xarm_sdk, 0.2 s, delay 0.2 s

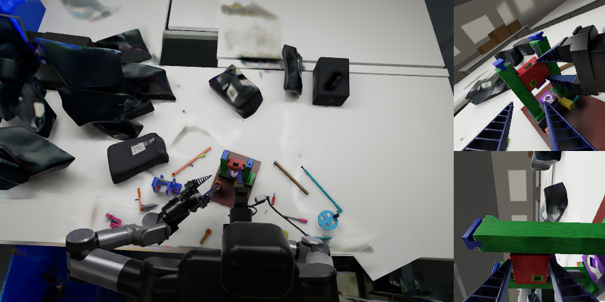R 426 -14 163, 100 -4 1, 1 -1 -100, 50. L 371 96 187, 69 -72 -11, -68 -58 -45, 45. Camera 55 48 1298, 38 0 -93, 4 -100 2
right.set_servo_cartesian([426.3, -13.7, 163.4, -89.5, -0.4, -92.2])
right.set_gripper_position(411)
left.set_servo_cartesian([371.2, 96.5, 186.6, -103.7, -62.1, -124.2])
left.set_gripper_position(372)

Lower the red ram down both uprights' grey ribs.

right.set_servo_cartesian([426.1, -12.3, 158.8, -89.1, -0.2, -92.0])
right.set_gripper_position(62)
left.set_servo_cartesian([371.4, 96.6, 186.5, -103.8, -62.1, -124.0])
left.set_gripper_position(377)
